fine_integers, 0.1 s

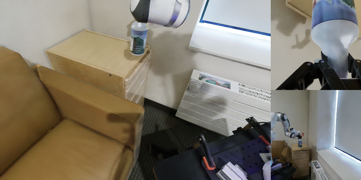R 759 148 250, 77 7 -63, -8 100 1, 36. Camera 59 421 483, 67 -26 -70, -32 -95 5
75946,14831,25028,-881,22504,539,3618

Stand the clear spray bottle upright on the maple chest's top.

77890,18067,24443,-1437,22640,647,26
